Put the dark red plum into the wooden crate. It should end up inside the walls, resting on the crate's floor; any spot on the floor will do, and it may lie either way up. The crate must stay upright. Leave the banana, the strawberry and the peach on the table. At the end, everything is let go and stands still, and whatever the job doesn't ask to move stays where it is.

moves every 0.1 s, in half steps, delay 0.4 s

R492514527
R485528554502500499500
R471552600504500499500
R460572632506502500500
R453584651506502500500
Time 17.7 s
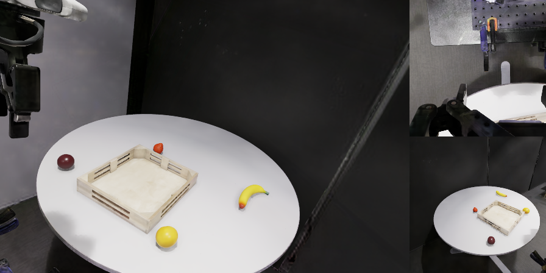C527 R439558336496598482426509566088e352468273

R454592655506502502500
R454594655506504502500
R458594654506504502500
R459592657506504502500
R460592661505504504500
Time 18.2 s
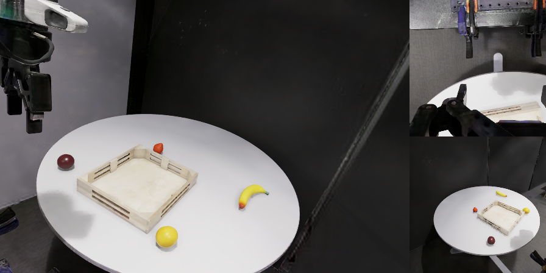C527 R434567356498599486425508565088e359463279

R460596661505504504500
R460602663505504504500
R460608661505504504500
R461612659505504504500
R464616656
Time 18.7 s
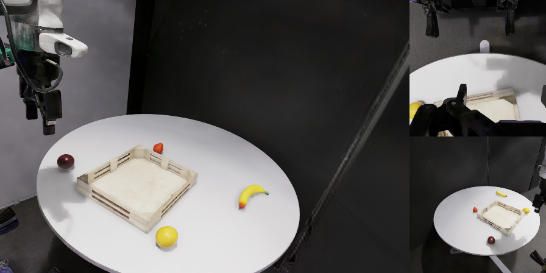C527 R425584383500600491424506565088e375457299

R467620653504504501500
R468628649504504499500
R469634645506504500500
R474628626
R482620605504502499500
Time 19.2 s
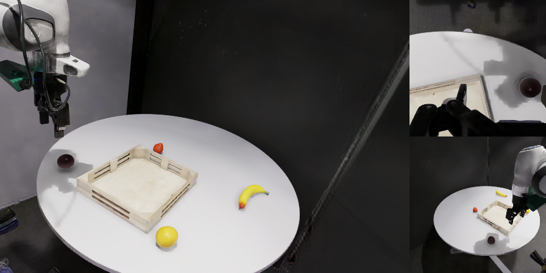C527 R417602410499600496425502566088e390461326

R494594577
R500570558
R506540537
R510518524
R511504513
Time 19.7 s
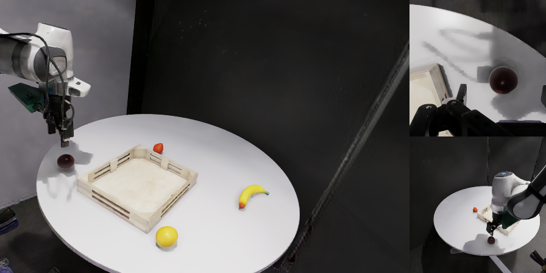C527 R410624432498600499425499566088e400475350

R508500509
R507498504
R505500504
R504500501
hold
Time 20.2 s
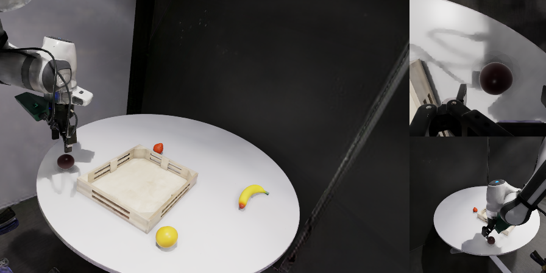C527 R409631437498600499425499566088e402481358

hold
hold
hold
hold
R503520503
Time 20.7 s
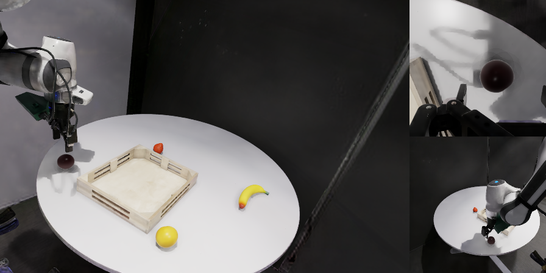C527 R410631438500600500425500567088e401482358

R505538505
R504566507
R504588509
R502588509
R502580509
R501558511
R501540511
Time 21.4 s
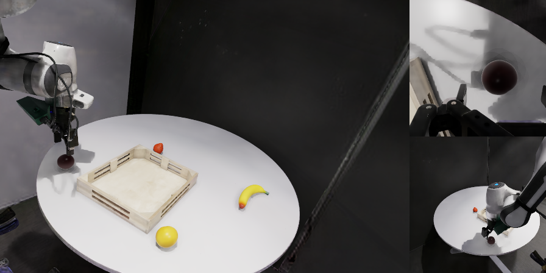C527 R411635438500600500425500567088e402484360

R502520509
R500510506
R501504504
hold
hold
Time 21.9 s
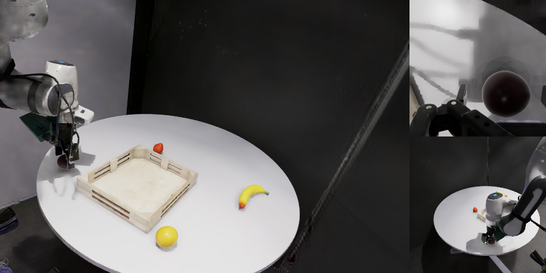C527 R411648438500600499425500566088e403493367

hold
hold
R498502499500500500460
R498500499500500500460
R500498500500500500460
R500498500500500500460
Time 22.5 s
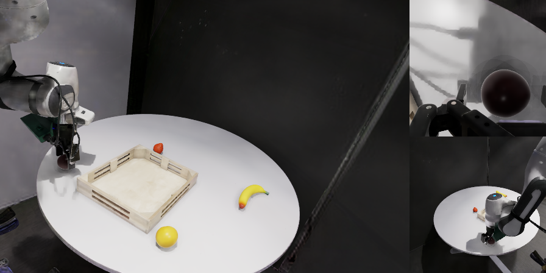C527 R411648439500600500425500567088e403494367

R500498500500500500460
R500498500500500500460
R500500500500500500460
R500500500500500500460
R502476499500500500460
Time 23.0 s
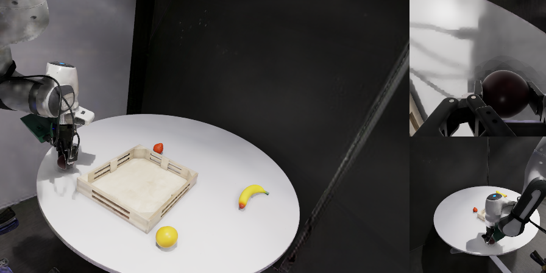C527 R411648439500600500425500567056e403494367

R507454498
R527420493
R546390486
R585378470
R612378457
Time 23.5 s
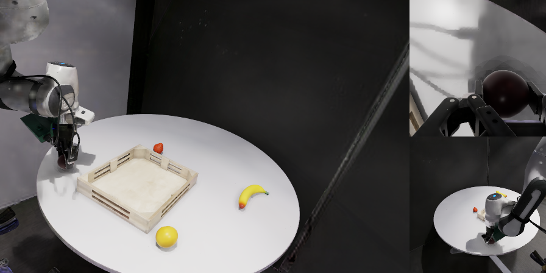C527 R411648439500600500425500567055e403493367

R636404447496498505490
R645430444496496507490
R647464444496496507490
R645490452496494507490
R641520464498494508490
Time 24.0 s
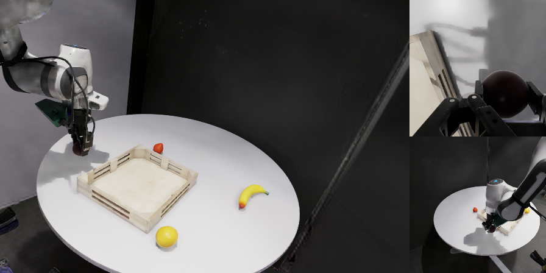C527 R426632441503600502427501568055e406486360

R639546473497494510490
R615574483497496510490
R594590492497496510490
R558590500500496508490
R536582506500494508490
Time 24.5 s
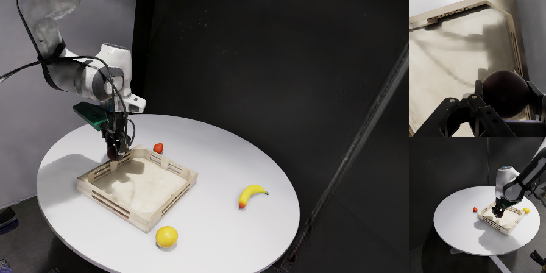C527 R457627432504600501427502568055e416484352

R518564511502494507490
R511546513503494505490
R507530510503496505490
R506520508503496503490
R507510506503496503490
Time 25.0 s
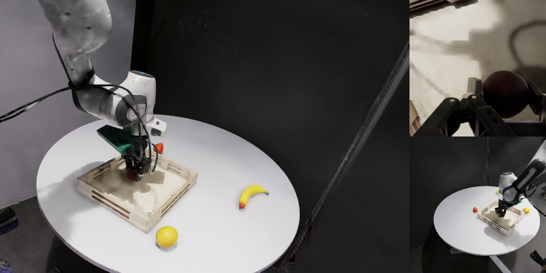C527 R472641428502600499427502568055e426496355

R505504505503496503490
R503502503503496503490
R501500502503496503490
R501500502503496503490
hold
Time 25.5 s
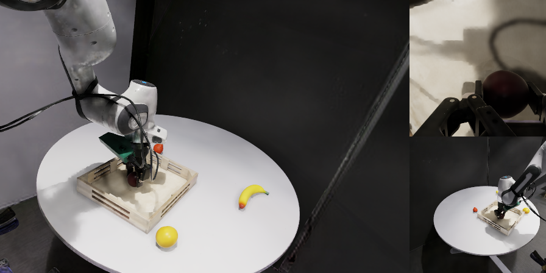C527 R473647429501600499427502568055e428501357

R500500500501498502533
R500500500501498502533
R500498500501500502533
R499498502501500502525
R498480501499500502516
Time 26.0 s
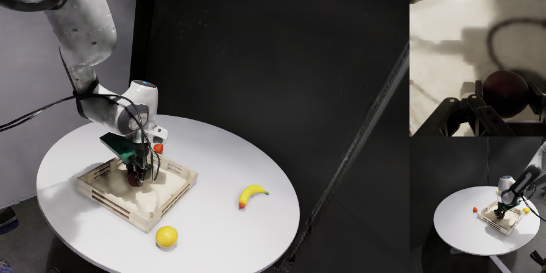C527 R474647430501600500426501567055e428501357

R495462503499500502507
R494424500
R493388494
R491370487
R487366480
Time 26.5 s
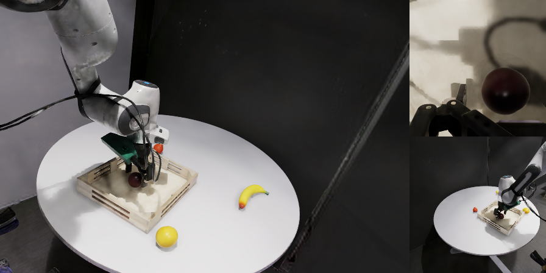C527 R474646430500600501425500567088e429500357

R481394472
R476422468495500503500
R476456468495500503500
R478478469493500502500
R479488471493500502500
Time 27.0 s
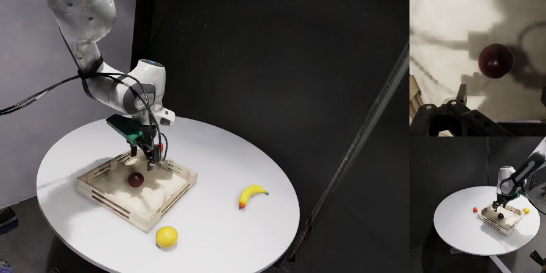C527 R477629434501600503426499567088e426493353

R481490474493500502500
R484488475
R484488477
R487486480
R491488487
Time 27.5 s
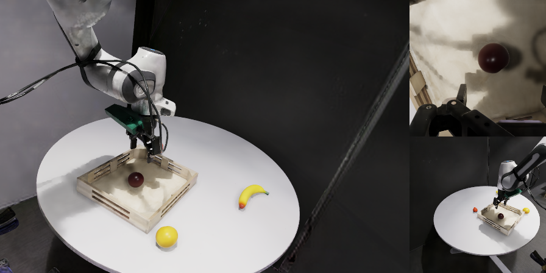C527 R476623433501600502425499567088e424488350

R494492492
R499496498
R500502500
R502504501
R501504502
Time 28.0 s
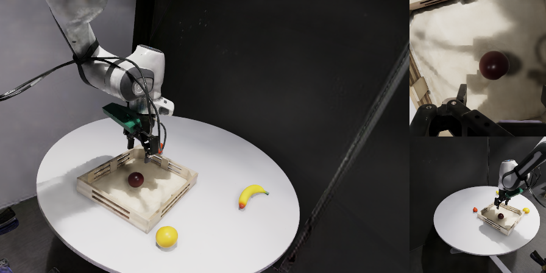C527 R474622430500600500425500566088e423486349

R503504503
R503502503
R503502503
R503504503
R503502503
R503502503
R503502503
R503502503
R503502503
R503502503
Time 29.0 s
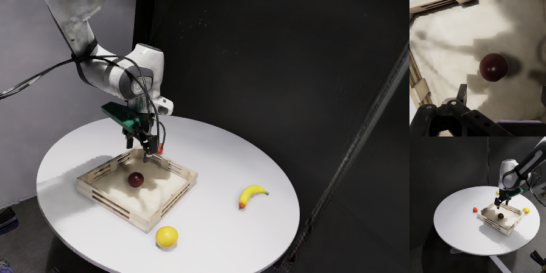C527 R473621429499600500425500566088e422485349

R503502503
R503502505
R503502505
R503502505
R503502503
R501502502
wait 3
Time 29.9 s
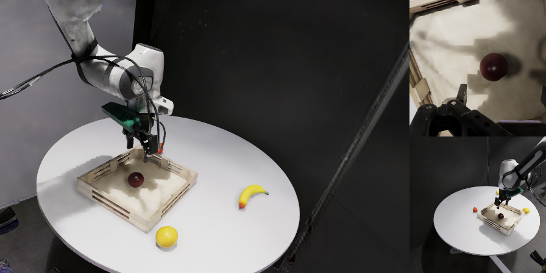C527 R474621429500600500425500567088e422485349

hold
hold
hold
hold
hold
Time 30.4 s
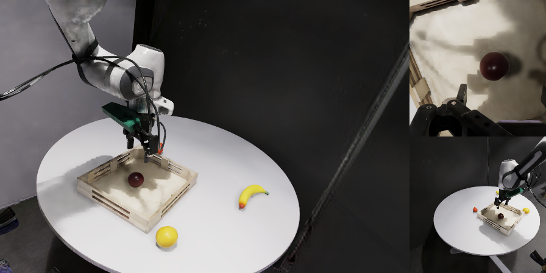C527 R474622429500600500426500567088e423486349

done
